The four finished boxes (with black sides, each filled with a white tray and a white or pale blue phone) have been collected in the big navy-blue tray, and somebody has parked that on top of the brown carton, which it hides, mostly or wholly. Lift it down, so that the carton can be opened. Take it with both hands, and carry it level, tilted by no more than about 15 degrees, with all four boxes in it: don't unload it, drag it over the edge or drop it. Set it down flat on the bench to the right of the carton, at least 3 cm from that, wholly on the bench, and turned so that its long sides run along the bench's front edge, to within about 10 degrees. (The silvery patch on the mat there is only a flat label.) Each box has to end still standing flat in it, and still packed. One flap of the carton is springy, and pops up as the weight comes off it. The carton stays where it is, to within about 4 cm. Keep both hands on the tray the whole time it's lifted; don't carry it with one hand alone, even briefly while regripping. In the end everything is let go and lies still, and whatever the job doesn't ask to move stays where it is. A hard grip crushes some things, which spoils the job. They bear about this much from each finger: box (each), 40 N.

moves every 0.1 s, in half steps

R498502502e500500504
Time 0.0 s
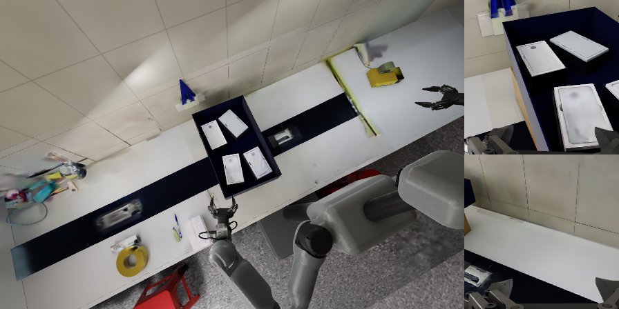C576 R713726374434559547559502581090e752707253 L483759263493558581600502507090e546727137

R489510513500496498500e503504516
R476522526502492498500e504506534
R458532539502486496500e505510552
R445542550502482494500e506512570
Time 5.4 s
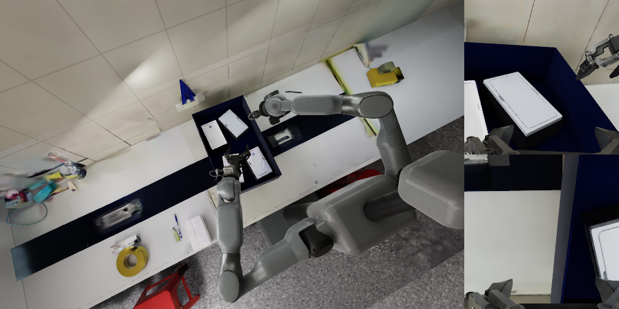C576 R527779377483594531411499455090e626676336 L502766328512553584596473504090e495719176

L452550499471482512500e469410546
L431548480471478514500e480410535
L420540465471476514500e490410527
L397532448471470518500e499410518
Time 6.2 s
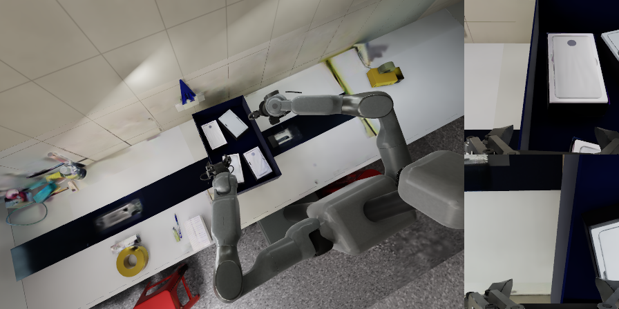C576 R527779377483594531411499455090e626676336 L471777312476577559591498541090e492689185

L466498474492490506500e506478500
L487500489e502492500
L496500498
hold
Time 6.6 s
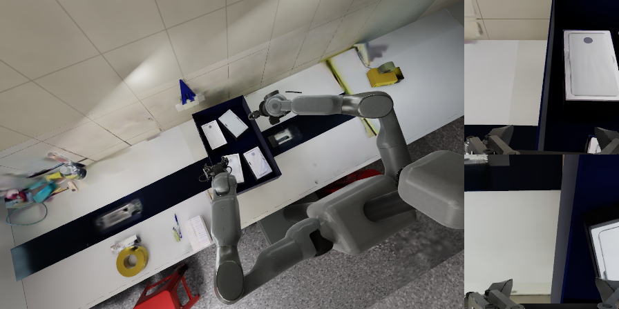C576 R527779377483594531411499455090e626676336 L468777310472578556590500544090e493687185

hold
hold
hold
R501504490 L494508500
R503506478498500502500 L490514501
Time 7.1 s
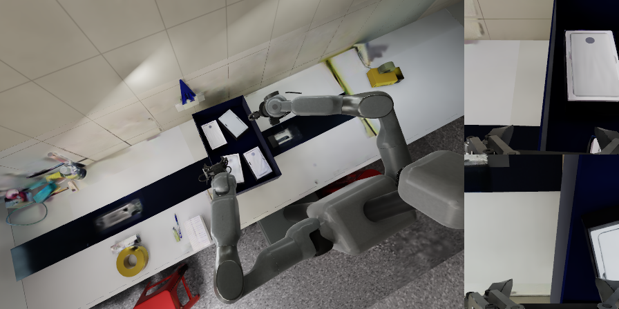C576 R527780376483594531411499455090e626676337 L467778310472578556590501544090e493687186

R504506472e521520521 L488516501500502498500e502466524
R503502482e524530527 L492510502e504452528
R502508476494502504500 L488514497496502500500
R504510474494502504500 L492520499
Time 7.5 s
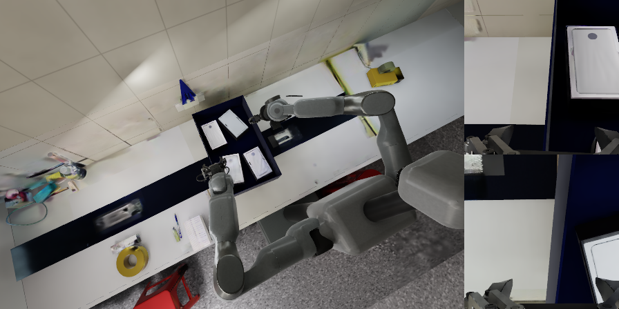C576 R528780372482593531411498455090e629679339 L466780311474579556590500543090e493682189

R506510474496502504500 L488518503498502498500e498480526
R505506482e521528521 L494512502e502472526
R505506482496500502500e522536525 L492512501498502498487
R503514478494502504500 L496516500498502498487
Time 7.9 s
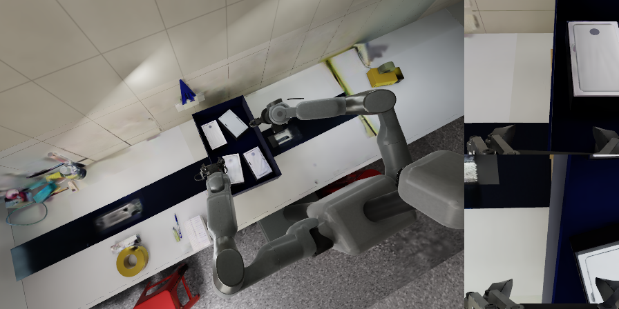C576 R528782367480594529411495455090e632683342 L464784311476580555591499541082e492679193

R507516480 L494516500498502500491
R505512482 L496514502e499486520
R503514486498500502468e513530515 L498512502500500498469e499486520
R501516490498502502468e513538517 L498514496498500498469
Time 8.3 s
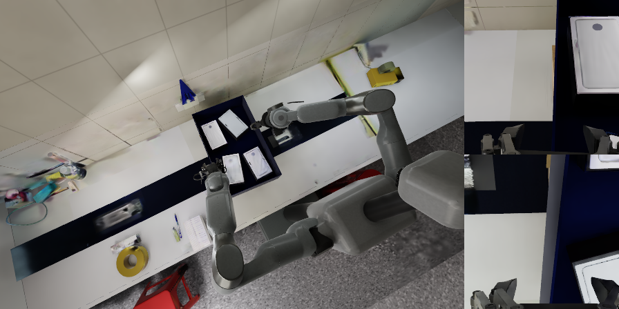C576 R529784364479593529411494455073e633685344 L463786311476581554591499541059e492678196

R505520490496502502477 L500514498500500500479
R503516492498502500494 L500510502500500500495
R504514496 L500510502
R502512496e505528510 L498508502
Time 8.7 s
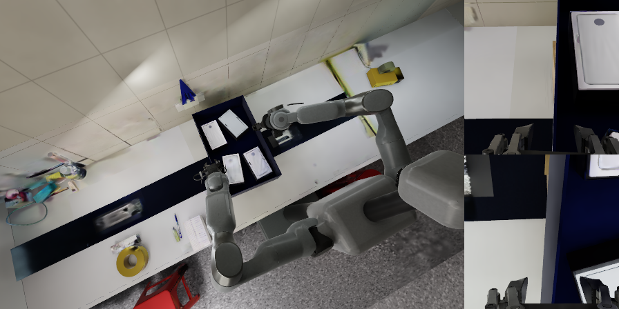C576 R529786363479593529411494455059e634689345 L463789311476581554591499541046e491678197

R502510494e507530510 L500506500
R502512494496500502460 L500504502502502500468
R502512500498500500460 L500506502502502500468
R502512502498502500467 L502508498500500500479
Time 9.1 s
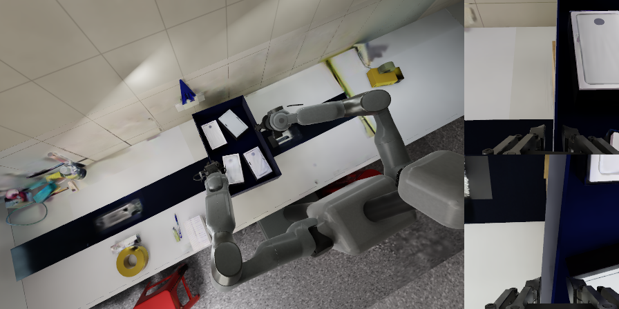C576 R529788362479594528411493455025e635692346 L463789311476580555591499540017e491679197

R502512502500502500486 L502508498500500500495
R502514502500502500495 L502508500
R502514500e504526506 L502510500
R500514498e504528508 L500508502
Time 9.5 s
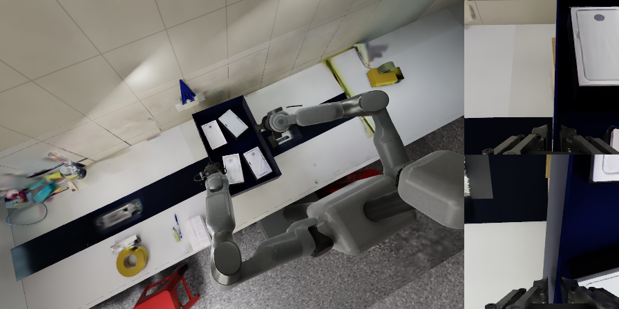C576 R529790362479593529411494455016e634695347 L463791311477581555591499540015e491680198

R500514496 L500506502
R504512502 L500506502
R502510504 L500506500
R502506504500502500484 L498504500500500500485
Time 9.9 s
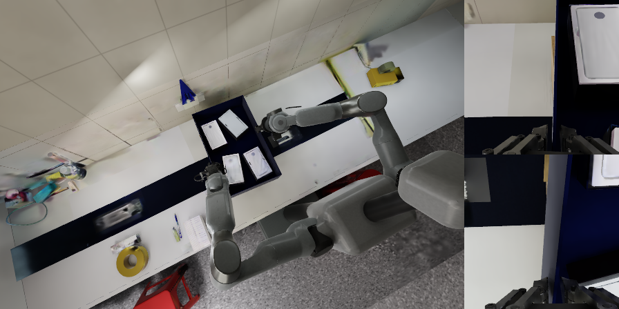C576 R529792361479594528411494455016e634697347 L463792311477580555591499540015e490680198

R502504504500502500484 L498500500500500500485
R500502502498500502492 L500498500500500500493
R500502502498500502493
R500502502498500500493
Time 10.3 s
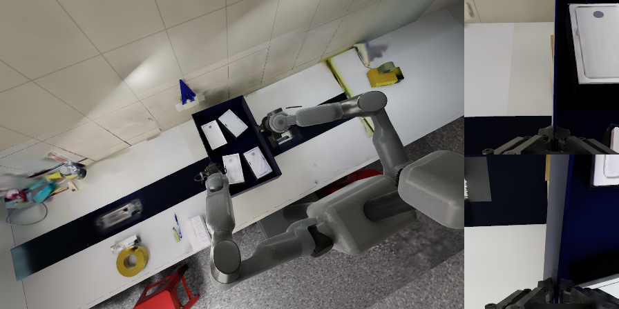C576 R529792362479594528411494455008e635697347 L463793311477581555592499540003e490680198

R500502500500500500493
hold
hold
hold
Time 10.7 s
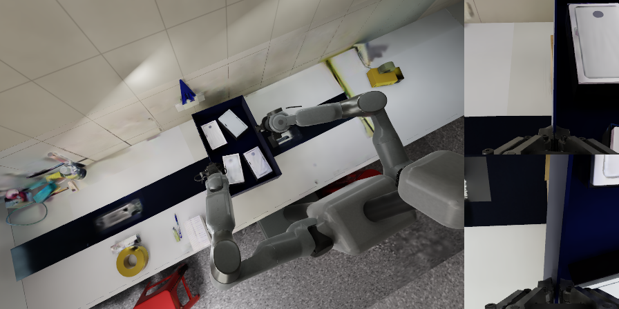C576 R529792362479594528411494455008e635697347 L463793311477581554592499540003e491680198

hold
R502486500 L498484500
R502470500 L498470500
R502436502 L496436504502500502497
R499406508504502504493 L495408508506500504497
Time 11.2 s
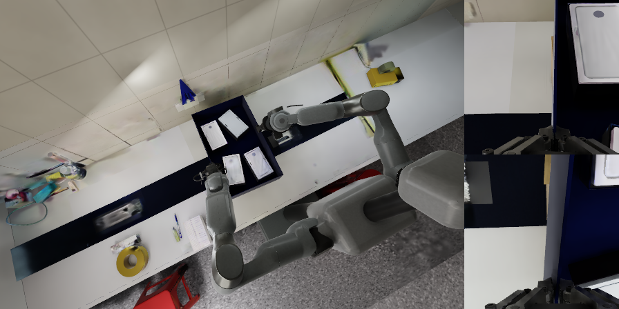C576 R530786360479594527411493455008e636694347 L464786309477581553591499541003e493676196

R497384512506502506493 L495386512508500505497
R501376510504502504493 L497380510506500504497e543426485
R501372510504500504493 L497378510506500504497e550416493
R497372510506500504493e515420477 L495378508506500506497
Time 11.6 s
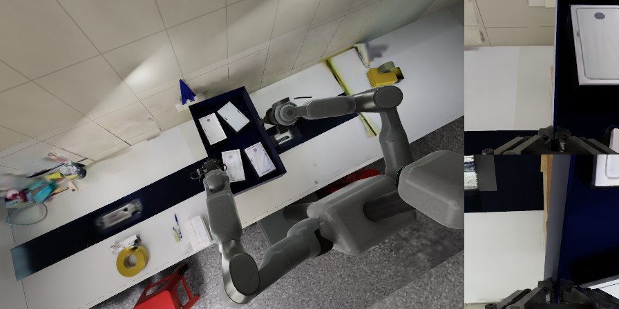C576 R530765360478593529411493455007e639684345 L464763310476580555591499541004e501663192

R497390510504502504493e510422473 L496398506504500506497
R497404512506502504493 L494416506504500504497e546440503
R499442510506500502493 L496454506e531456512
R496468506 L492478504
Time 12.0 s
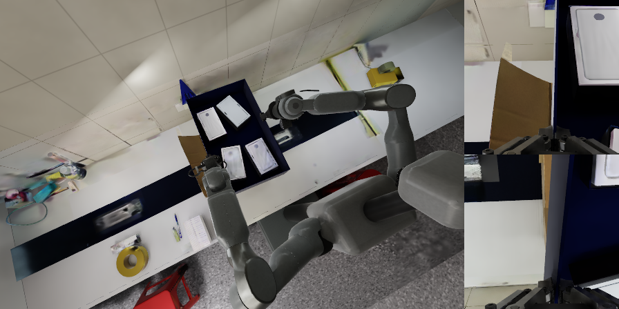C576 R530752361477592530411492455007e640675342 L464751311475579556591500541004e508654192

R498484504 L494494502
R498486504 L494494502
R498486504 L494492504
R498486504 L494492504
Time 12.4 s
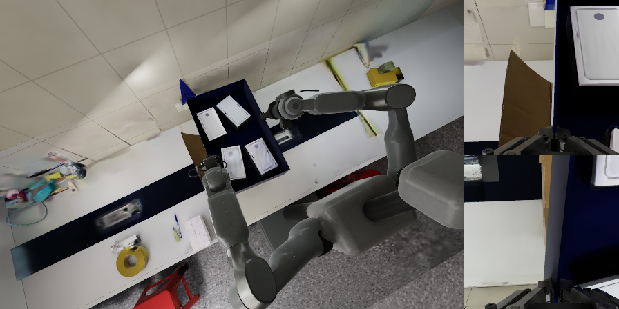C576 R530752361477592530411493455007e640674342 L464751310475579556591500541004e508654192

R498486504 L494494504
R498488504 L496494502
R498488504 L496494502
R510488505 L506494508
R523490509502502502493 L517496511502502502497
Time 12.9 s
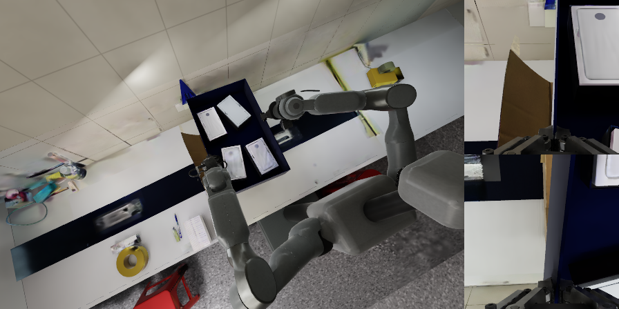C576 R531752361477592531411493455007e641674342 L465751311475579557591500541004e508654192

R529490510 L523494513e519470521
R529490510500504502493e530468492 L525496512e524464527
R531492510e529464490 L523498513500504502497
R533490510 L525500512
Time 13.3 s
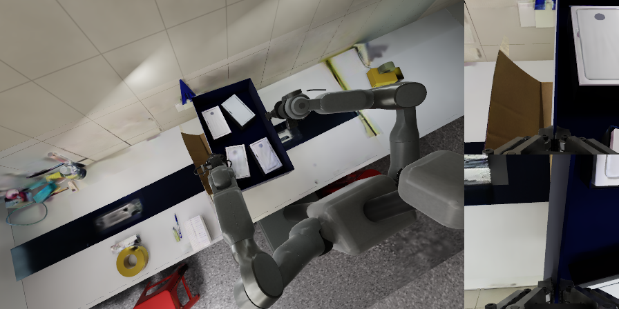C576 R537752362477592531410492456008e646670342 L470751313476578557592500539004e511649195

R519488509 L515496511
R519490509502504502493 L513496511e513480519
R525492508502506502493e521476491 L515496515500504502497e513478523
R530492506500506500493e523472489 L521498517500506500497
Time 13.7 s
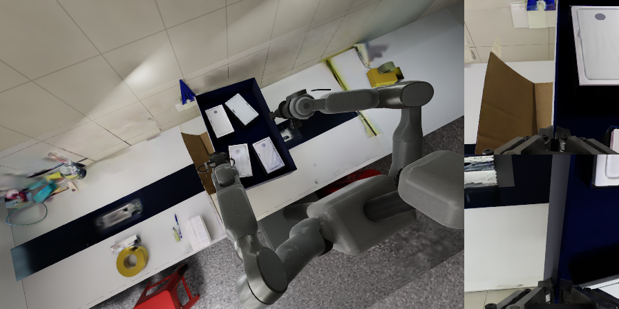C576 R542752362478592531409492458007e650668342 L474751315476578557593500538004e513647198

R533490508502506500493 L521500519502506500497
R531490508502506502493 L521498519502506502497
R531490508502506502493 L521498519502506502497e507488518
R531490508500506502493 L519496519500506502497e509486519
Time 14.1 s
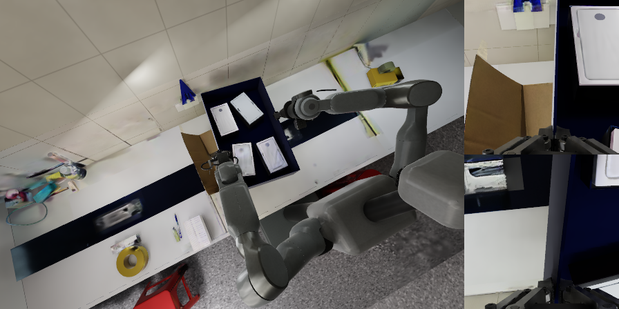C576 R548752363479592533408493461007e655666341 L478751318479578559594500534004e513646200

R531490508500506500493e525476488 L519498519500506500497
R520492507e515472485 L513498513
R520490507502506502493 L511498515502504500497
R526490504502508502493 L513498519502506502497
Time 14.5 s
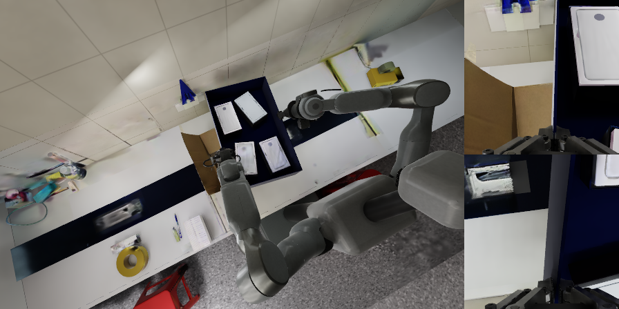C576 R552752363480592533407492464008e658663340 L481751320481578559595500531004e513645202

R530492504502510500493 L517498523500508502497
R530492504502510500493 L517498523500508500497e503492522
R530492502502508502493e523476485 L517496523502508500497
R530492502500508502493e523472483 L515496523502508502497
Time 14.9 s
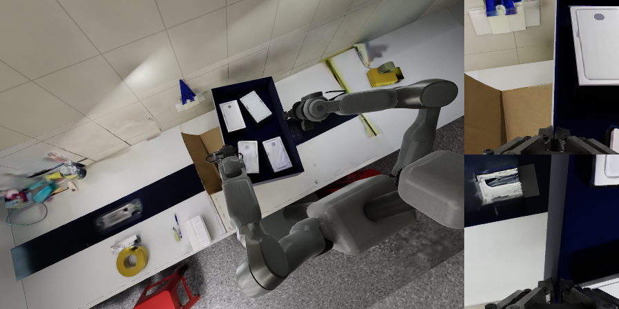C576 R559753363482592534405493470007e662660338 L485752324484578560597500525004e513645206

R530490504502508500493 L516496525502508502497
R530490504502508502493 L516496525502508500497
R520492503500506502493 L509496517502506500497
R520492503500508500493 L509496519502506502497
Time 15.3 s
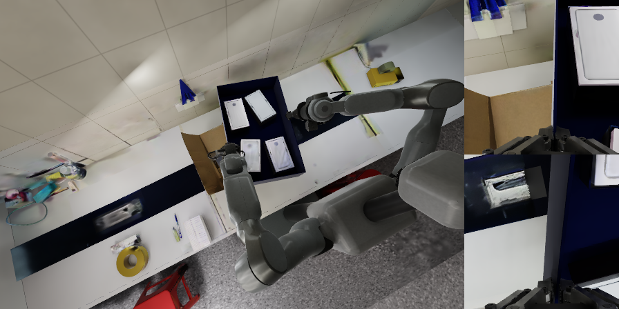C576 R564752363484592535404493475008e666658337 L489752327487578561598500521004e512645209

R526494500502510500493e513476481 L514496525502508502497
R532492500502510500493e517472479 L516496529502510500497
R530490500502510500493 L516494529502510500497
R528492500502510502493 L516494529502510502497
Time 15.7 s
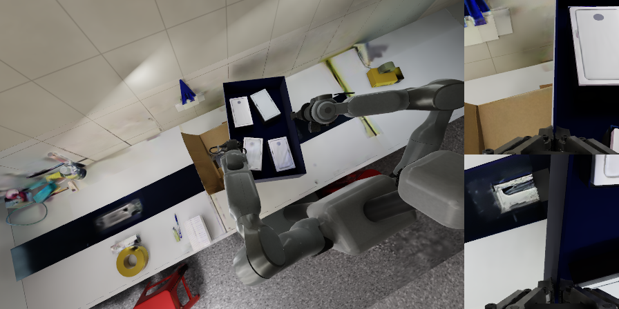C576 R570752362487592537402493481007e668655334 L492752332491578562599500514003e511645212

R530494500500510502493 L516496529502510502497
R532494498500510500493 L518498529500510500497
R528492498502510500493e513476479 L514496529502510500497
R526492498502510502493e510474475 L514496529502510500497
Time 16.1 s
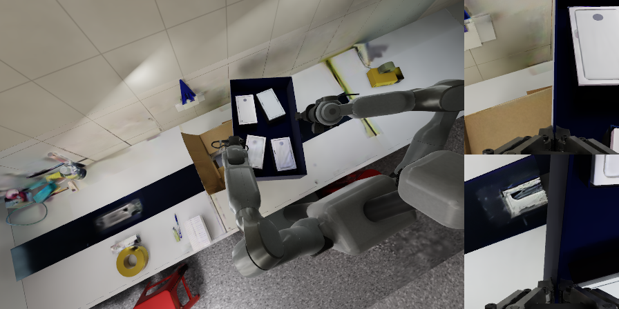C576 R575753361489592537401493488007e671654333 L496753336496578562600500507003e511645216

R526492498502510500493 L514496529502510500497
R526494498502510500493 L514496529502510500497
R526494496502512500493 L516496529502510500497
R526494496502512500493 L518496529502510500497
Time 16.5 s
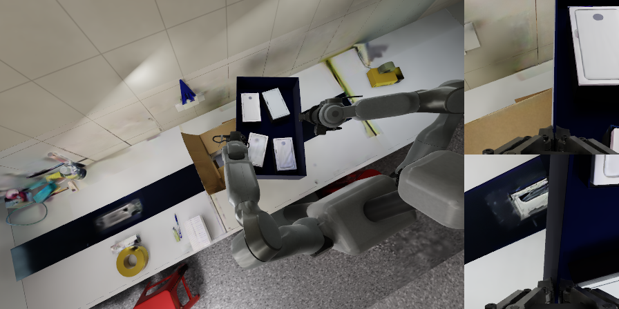C576 R581753360492592538400493496008e673651330 L500753341501578562600499499003e510646221

R526494496500510500493 L516494529502510502497
R526496496500510500493e513480479 L516494529502510502497
R526496496500510502493e508476475 L516494529502510500497
R524494498502510500493 L516496529502510500497
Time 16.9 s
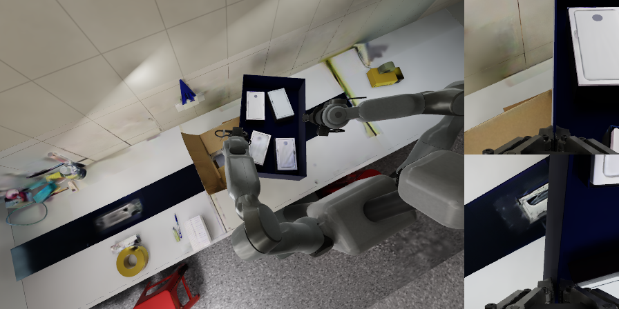C576 R586753359494592538400493503008e675648328 L504753345505578562600500492003e510646225

R522494497502510500493 L516496529502510500497
R522494495502510500493 L516496529502510500497
R524494495502510500493 L518496529502510500497
R524496497502510500493 L518496529502510500497
